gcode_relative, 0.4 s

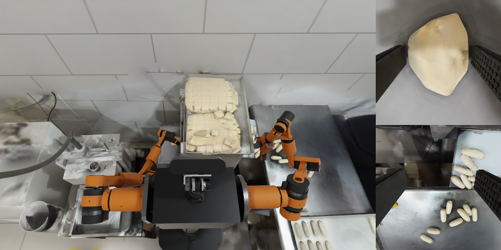R 311 -388 353, 4 2 -100, 100 1 4, 72. L 561 108 13, 28 -25 -93, -65 -76 0, 71. Camera -148 37 1492, 50 -2 -87, -2 -100 1

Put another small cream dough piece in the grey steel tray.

T2 G91 G1 X22.4 Y-0.4 Z52.4 A0.5 B0.1 C-1.4 S72.3
